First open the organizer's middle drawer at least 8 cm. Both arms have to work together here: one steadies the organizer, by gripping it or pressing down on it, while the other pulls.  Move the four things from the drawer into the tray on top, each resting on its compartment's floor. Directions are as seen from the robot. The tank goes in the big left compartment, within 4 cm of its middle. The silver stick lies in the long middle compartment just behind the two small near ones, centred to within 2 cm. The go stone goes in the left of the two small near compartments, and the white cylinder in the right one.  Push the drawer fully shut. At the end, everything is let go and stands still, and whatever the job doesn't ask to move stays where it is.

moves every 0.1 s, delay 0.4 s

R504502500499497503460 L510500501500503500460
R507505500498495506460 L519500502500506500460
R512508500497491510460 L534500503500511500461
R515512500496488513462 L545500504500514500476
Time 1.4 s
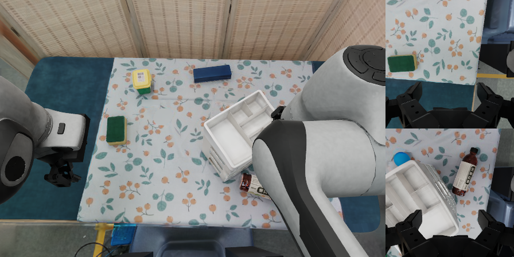C567 R547637291499600503503503400085e554556170 L426640286501600500502500400085e429555167

R513514500495488514477 L547500505500514499491
R511517501494487514488 L550500506499515498500
R510517501494486515500 L550501507498515498500
R510516502494486515500 L551503508498516498500
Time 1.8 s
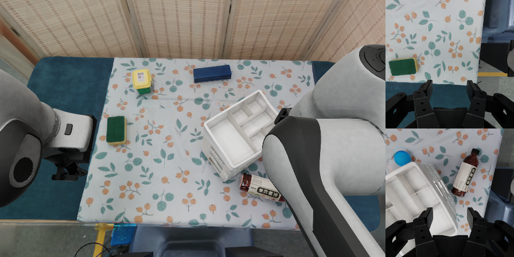C567 R550638292494600503508504400048e555556171 L430640286499600500497500400049e428555167

R511514503495486516500 L553504509497516498500
R512514503495486516500 L555505509497516498500
R511513503496486516500 L554505510497516498500
R511514503497487516500 L555504510497516498500
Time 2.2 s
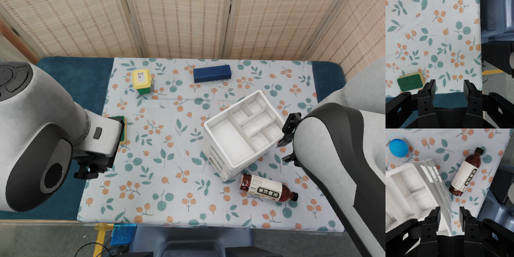C567 R555642291481598499520503402030e559555174 L443638287499600502482502402045e426555168

R510515503499488517500 L555504509497516498500
R510515503500488517500 L555504509497516498500
R509516503501488517500 L555505508497517499500
R508516503502489517500 L556505508496517499500
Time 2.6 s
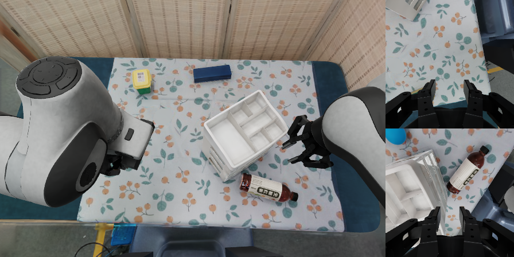C567 R560646291468594494532505405030e563552181 L458638288499600503467502406045e426553173

R507517503503490517500 L556505508496516499500
R506518503505491517500 L556505509496516498500
R505518503507491516500 L557505509496516498500
R504518503507492516500 L556505508496516498500
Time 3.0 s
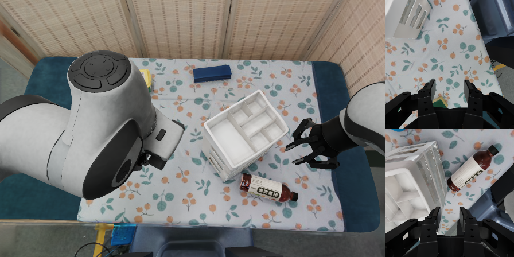C567 R563650292454588492540513409030e566551188 L472638290499600503452502412045e427550180

R502519503509493515500 L556505508497516498500
R501520502510494515500 L557505508497517499500
R500521502511494514500 L556505508497517499500
R497524501513496514500 L555508508497517500500
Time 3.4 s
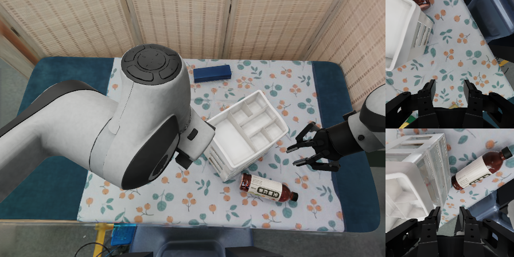C567 R566655292441580494544526414030e568550194 L486638292499600503439501421045e429549188

R493527500515497514500 L554511510497516500500
R492525498513498512500 L544512510498514501500
R489529498516499510500 L534519510499511501500
R485532499520501510500 L526525509499509502500
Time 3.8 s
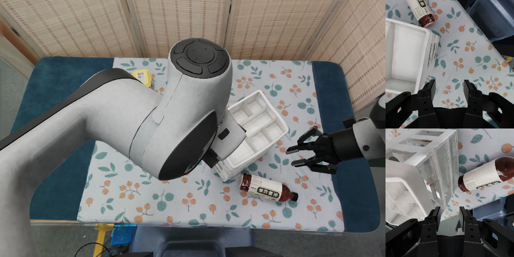C567 R567660293430571500544543421030e569549201 L502637293500600502427502431045e433548197

R479537499523503507500 L518532508499507502500
R476539497523505505500 L512533506499505502500
R480533495516504502500 L508527505500504502500
R481528495514504500500 L505525504500503502500
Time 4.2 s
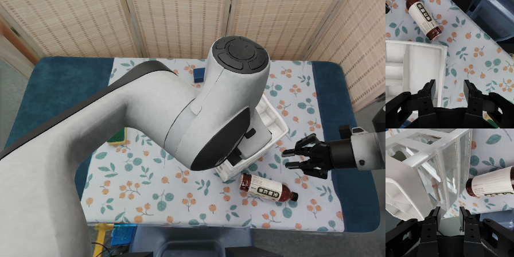C567 R564665293421561510538560430030e569549207 L514640294502600500420502441045e437548205

R484523497512504499500 L503523503501503502500
R486520498512504499500 L501522501501502502500
R487519497510503499500 L500521500
R490517497507502499500 L500519500
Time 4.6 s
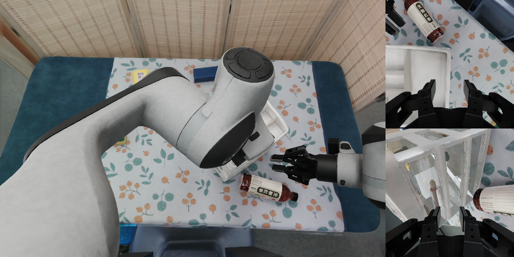C567 R558674293418551526530577443030e569549212 L517647296501600499418501443045e439549211

R492516497505502499500 L500518500
R494515498504502499500 L500518500
R494514497504502499500 L501518500
R494513497504502499500 L501519499
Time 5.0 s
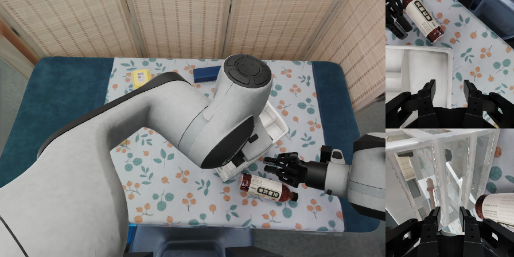C567 R553678293419547535528583452030e568549214 L518651296501600499417501444045e440549213

R494513496504501499500 L501519499
R495511497503501499500 L500516499
R497509497 L500513500
R498507497 L500511500
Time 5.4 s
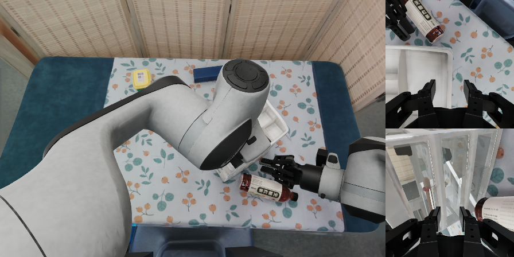C567 R551681293420546539527585455030e567549217 L517654296501600499417501444045e440549214

R498506498 L500509500
R498505498 L500509500
R498505498 L500509500
R499505497 L501508499
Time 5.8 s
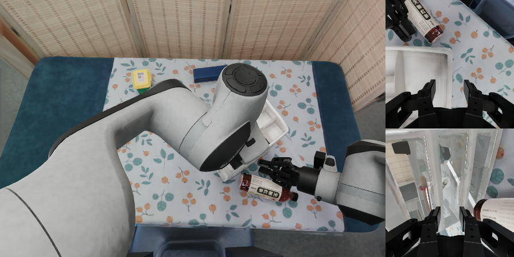C567 R551682292421545541527586457030e567549218 L518656296501600499417501444045e441549215

R499504498 L501506499
R499502499 L501503500
hold
hold
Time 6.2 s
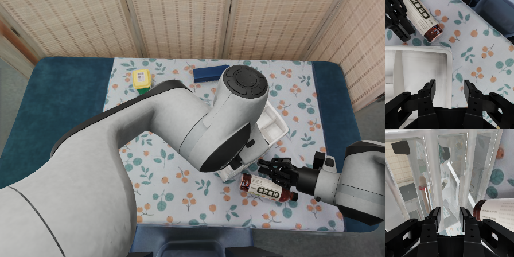C567 R550683292421545541527586458030e566549219 L517657296500600500416500445045e441550215

R501498501
R501498501
R501498501
R501499501
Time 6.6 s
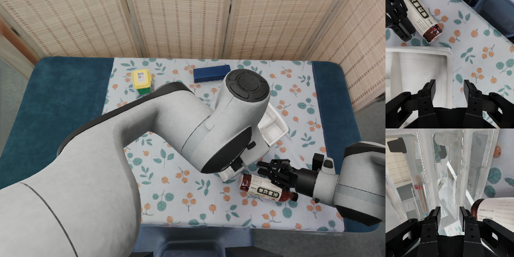C567 R550684291421545541528586458030e566550221 L518659296500600500416500445045e441550216

R501499501
R501499501
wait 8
R496501503
R493502506 L498500499
R491503508 L498500499500501500460
R490505508 L498500499500501500460
R491506507 L498500498500501500460
R493507506 L498500499500501500472
R495507505 L499500499500501500487
R495507505 L499500499500501499493
